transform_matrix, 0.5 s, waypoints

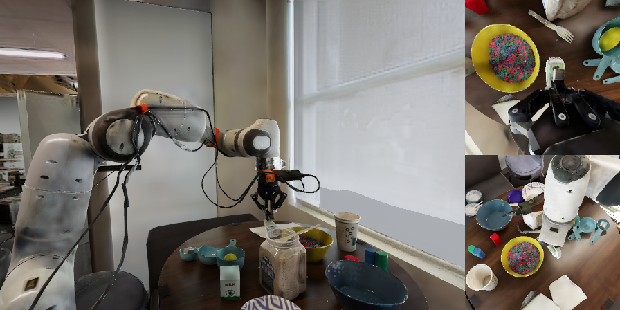R 628 96 134, 2 -2 -100, -94 34 -3, 13. Camera 158 -562 416, 44 89 -7, 90 -44 -2
matrix: -0.338 -0.941 0.020 0.628 -0.941 0.338 -0.023 0.096 0.015 -0.026 -1.000 0.134; gripper: 0.013

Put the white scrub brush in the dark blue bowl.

matrix: -0.175 -0.984 0.005 0.694 -0.984 0.175 0.012 -0.088 -0.013 -0.003 -1.000 0.171; gripper: 0.000
